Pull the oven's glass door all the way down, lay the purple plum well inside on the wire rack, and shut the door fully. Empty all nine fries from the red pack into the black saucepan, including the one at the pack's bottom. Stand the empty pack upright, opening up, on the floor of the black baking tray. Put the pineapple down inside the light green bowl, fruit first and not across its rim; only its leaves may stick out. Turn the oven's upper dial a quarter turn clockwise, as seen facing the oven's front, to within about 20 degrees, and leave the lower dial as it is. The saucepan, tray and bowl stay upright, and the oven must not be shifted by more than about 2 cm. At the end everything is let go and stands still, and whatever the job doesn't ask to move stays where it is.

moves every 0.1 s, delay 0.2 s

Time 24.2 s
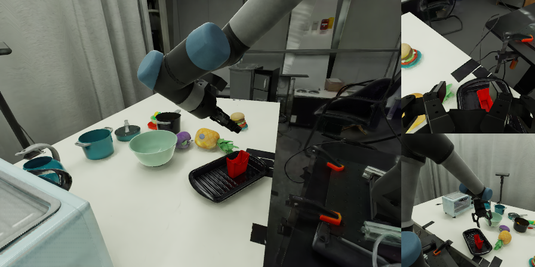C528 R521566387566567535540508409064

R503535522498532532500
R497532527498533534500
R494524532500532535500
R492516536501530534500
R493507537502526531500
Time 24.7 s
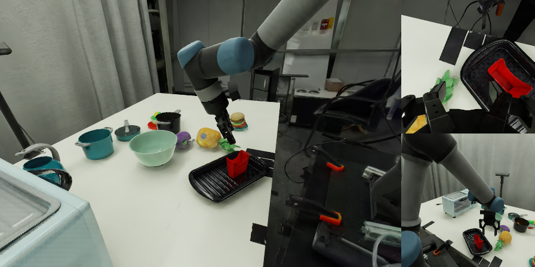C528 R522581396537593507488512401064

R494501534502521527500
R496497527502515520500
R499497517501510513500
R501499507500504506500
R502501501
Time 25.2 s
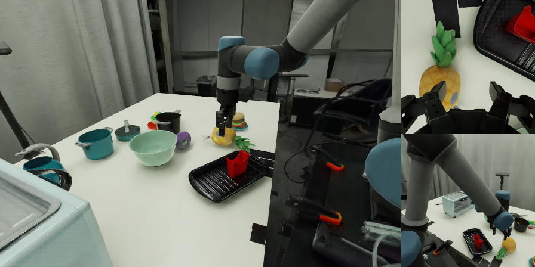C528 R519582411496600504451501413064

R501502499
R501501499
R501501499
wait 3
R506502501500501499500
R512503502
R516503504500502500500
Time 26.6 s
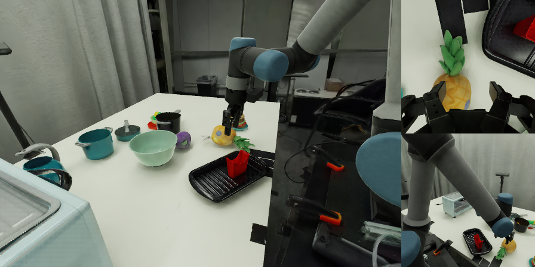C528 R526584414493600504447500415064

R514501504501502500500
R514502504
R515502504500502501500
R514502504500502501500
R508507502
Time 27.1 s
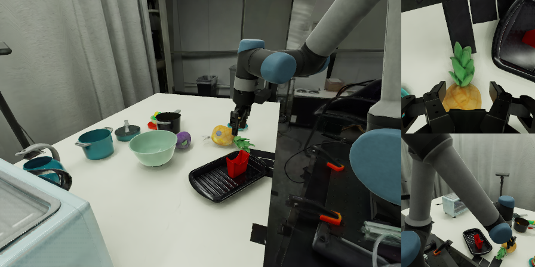C528 R532585415493600505444500417064

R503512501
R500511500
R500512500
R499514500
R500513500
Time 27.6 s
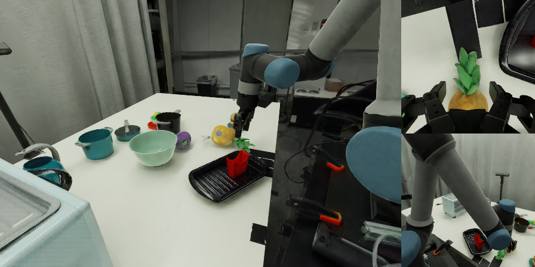C528 R535589416492600505443500418064

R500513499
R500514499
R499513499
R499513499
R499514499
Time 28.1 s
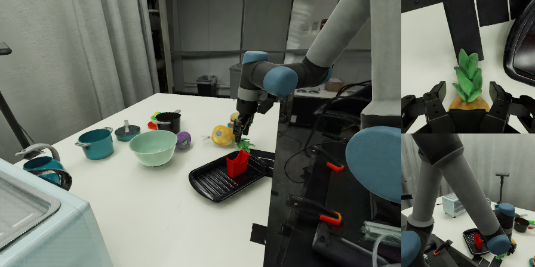C528 R535594416492600505443500418064

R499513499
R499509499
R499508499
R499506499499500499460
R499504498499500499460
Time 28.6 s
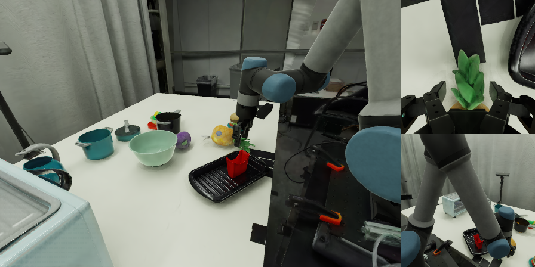C528 R535599417492600505443500418064

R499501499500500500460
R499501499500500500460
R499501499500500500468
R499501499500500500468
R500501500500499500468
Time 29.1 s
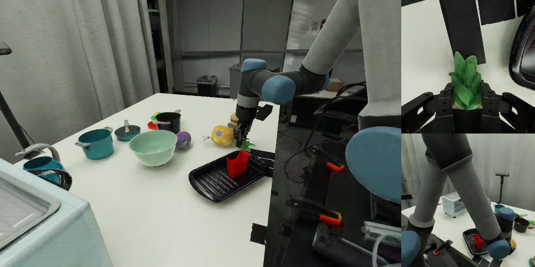C528 R535600416493600505443500418032

hold
hold
hold
hold
R500497500
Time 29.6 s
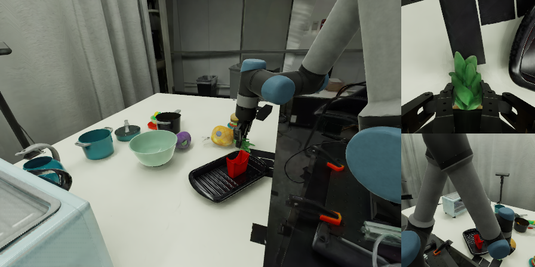C528 R535600416493600505443500418032

R500493500
R500485500
R499479501
R499468502
R499460502
R489449501503493499490
R479444501505486498490
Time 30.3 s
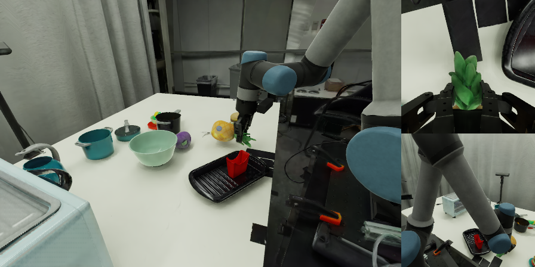C528 R535592416493600504443500418032

R466445500507481497490
R461449499507481497490
R455454498507481497490
R453455498507481497490
R469471499505488498490
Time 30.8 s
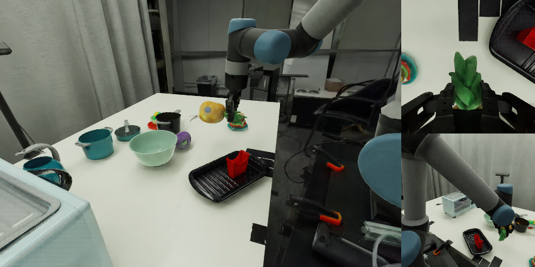C528 R523569415496599510463508407032

R487485500502495499490
R500497501
R499497501
R499497501
R500497501
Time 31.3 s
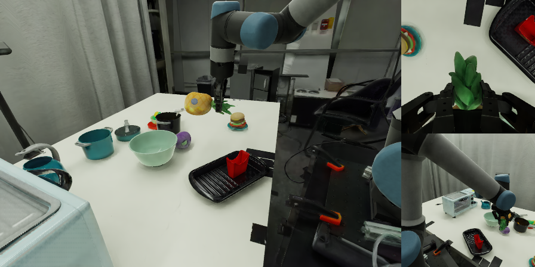C528 R513561415497599514476513404032

R500498501
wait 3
R499499500501499500490
R497499501502496499490
R493500503503492498490
R488501505504487497490
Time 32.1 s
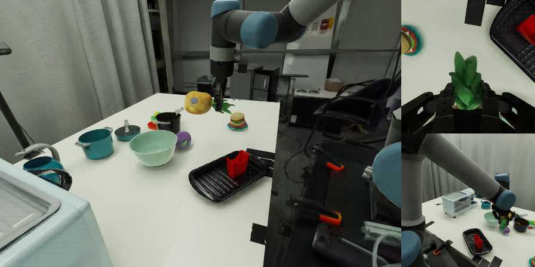C528 R513560415497599515477514404032

R484501506505483497490
R480501506506479496490
R477502507507476494490
R474502507509474493490
R471502507510472492490
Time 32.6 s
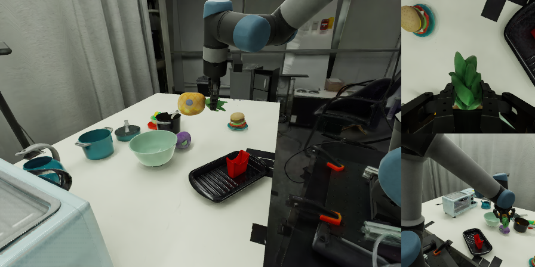C528 R507559418497598522502522402032

R468502506510470491490
R465502505510468490490
R463502503511468489490
R462502501512467488490
R461502499512468487490
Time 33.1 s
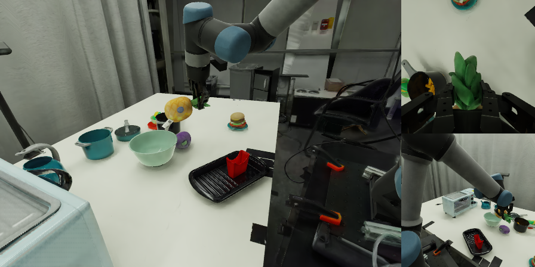C528 R493559421496593536548533419032

R461501497512468487490
R461501495512469487490
R461502493512470486490
R462502492512472486490
R464502490512474486490
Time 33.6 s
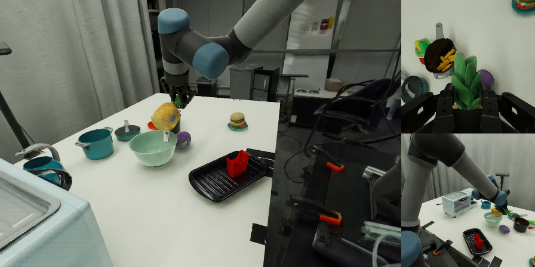C528 R475558421492586551587531461032

R467502489512475487490
R470502488511478487490
R473503488510480488490
R476503488509483489490
R479503489508485491490
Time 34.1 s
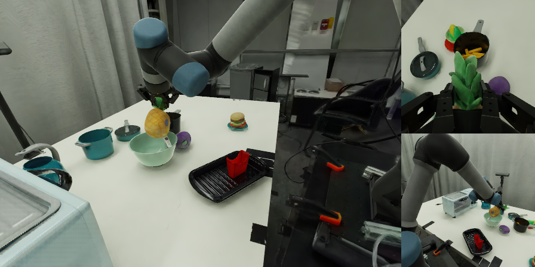C528 R460558417487577562599514503032

R483503491506489493490
R488503493504492494490
R493503495503495496490
R497503497501498498490
R499504498
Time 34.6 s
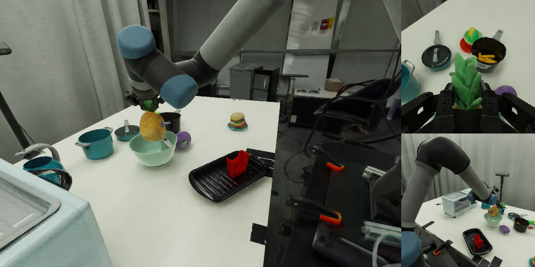C528 R452558413483572567597501523032

R500504498
R500503499
R500504499
R500503499
R500502499
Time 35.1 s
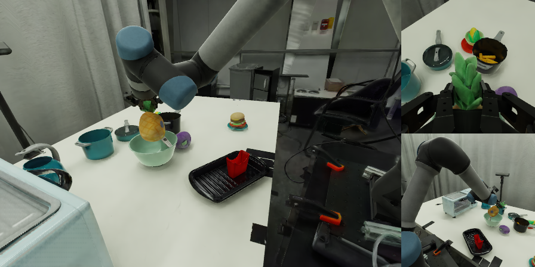C528 R451558413483572567597500524032

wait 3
R500507500
R501513500
R501512500
R501512500
R500513501
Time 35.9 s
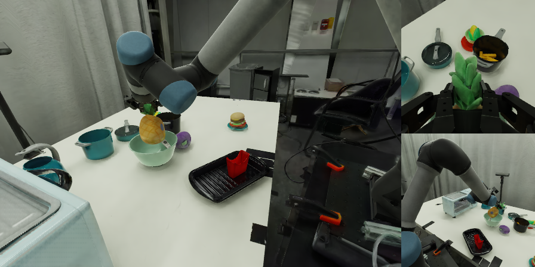C528 R451561412483572567597500524032

R500513501
R500512501
R501514500
R501512500
R501513500
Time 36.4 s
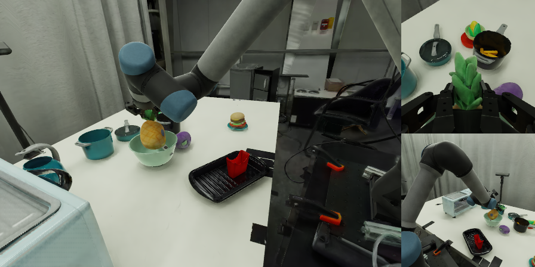C528 R451566413483572567597500524032

R500513501
R500512501
R501512500
R501513500
R501512501
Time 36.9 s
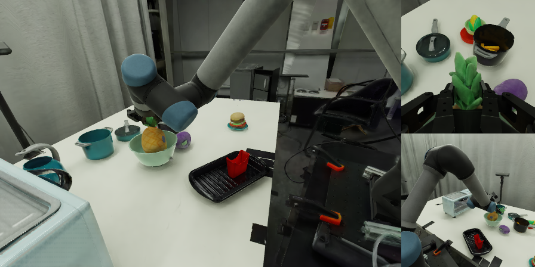C528 R451572412483572567597500524032

R500512501
R500514501
R500512501
R500508501
R500505501
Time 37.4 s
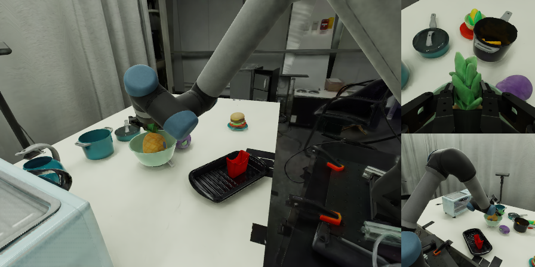C528 R451578412484572567597500524032

R500504501500500500534
R500502501500500500534
R500500501500500500534
R500500501500500500525
R500500501500500500512
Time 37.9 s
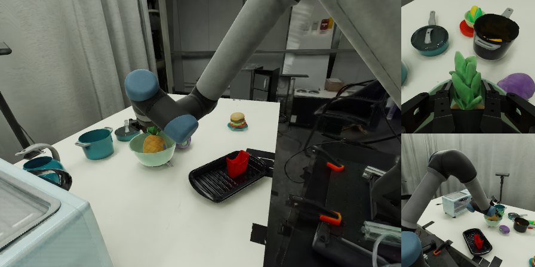C528 R451580412484572567597500524046

hold
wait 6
R502488491
R504477483
R506458477
R506448478
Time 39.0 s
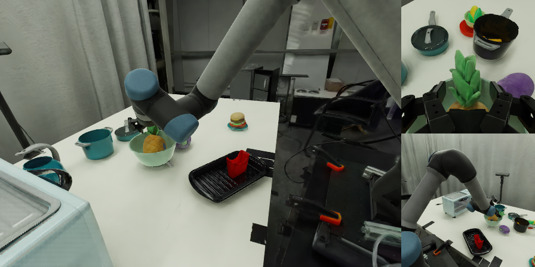C528 R452578411484572567597500524065

R500441476496494499510
R494442473491488498510
R488446465488484497520
R487449460487485497510
R491468473492491498510
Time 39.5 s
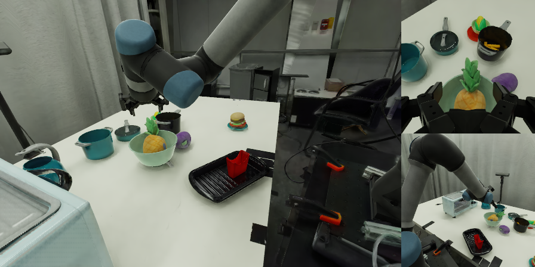C528 R452556400479577560594500533075

R496484488497496499500
R500497499
R500497498
R500498498
R500498498
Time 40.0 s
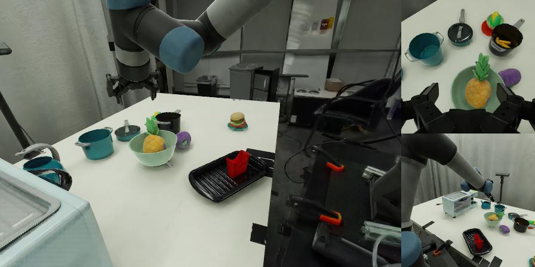C528 R449546392476583550590500543085

R500498499
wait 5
R497502495498499500500
R487506482494494499500
R474510462489487498500
R463514441483480496500
R459515424478476496500
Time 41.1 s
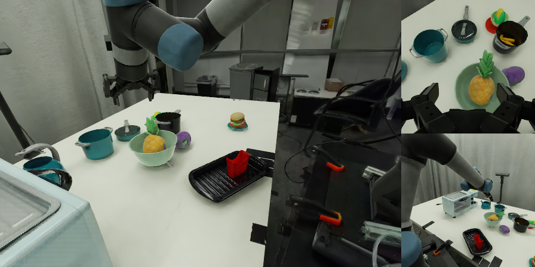C528 R446546388474585545588502547085

R458512410475473496500
R462507400473472497500
R467500395472472497500
R475493398472475498500
R481487406474478499500
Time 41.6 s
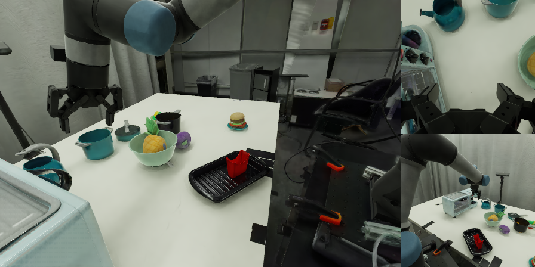C528 R428550350469595500564521574085

R487485420478482500500
R491486439483487500500
R495491463489492500500
R497497484495496500500
R498502497
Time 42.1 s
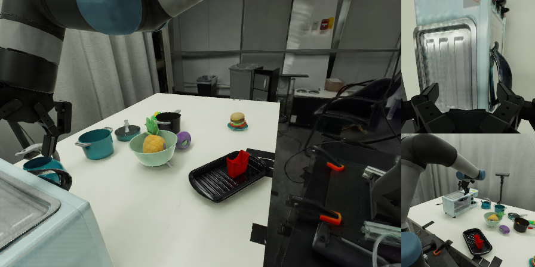C528 R421543313476588459541548578085

R499503500
R499503500
R499503500
R499502500
hold
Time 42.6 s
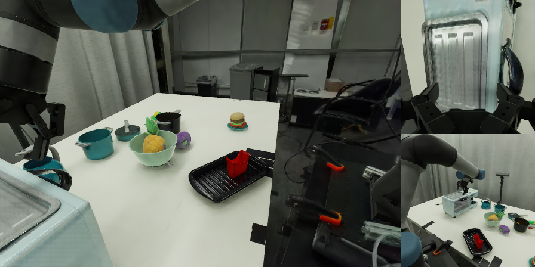C528 R421543310477587456539550577085

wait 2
R499506500
R499512500
R500517500
R501518499
R501512499
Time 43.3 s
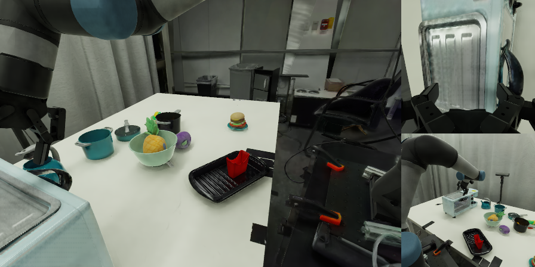C528 R420545310477587456539550577085

R501511499
R501512500
R504512504
R506507509
R508505513
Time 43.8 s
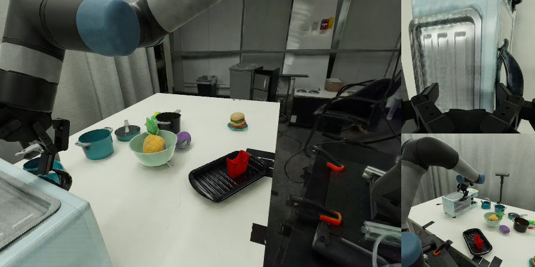C528 R420551310477587456539550577085

R508503514
R508503515
R508503515
R506502511
R503493504
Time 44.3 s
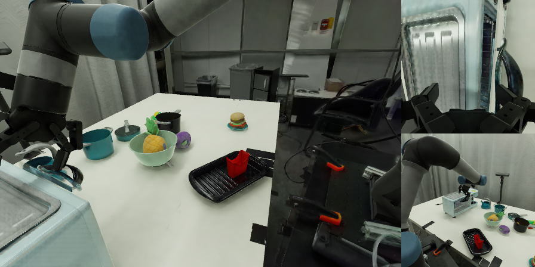C528 R423553315477587456539550577085

R500483498
R500474500
R501470502
R504481508
R506493512501501500500
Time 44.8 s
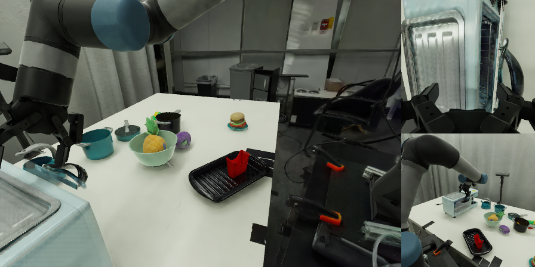C528 R424549316478587455539550577085

R508502515
R508502515502501499500
R508503516
R508503516502500499500
R508503516
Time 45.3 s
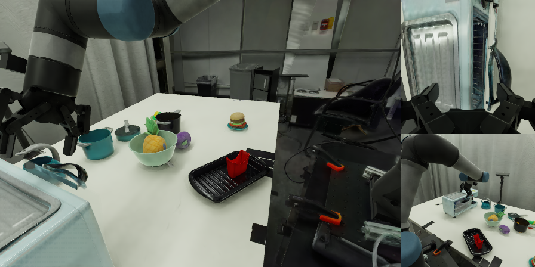C528 R427548321478587457540549578085

R506501511
R505503510501501500500
R506505511502501500500
R507508513
R507509513502500499500
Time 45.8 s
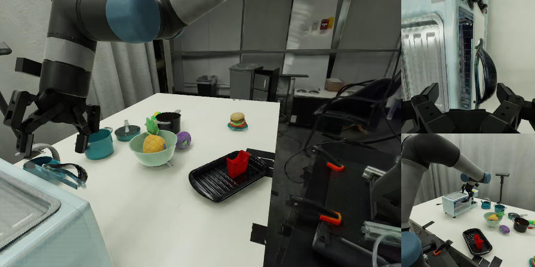C528 R429550326479588458541547578085

R507509513
R507510513502500499500
R505508511
R502509504
R500513499
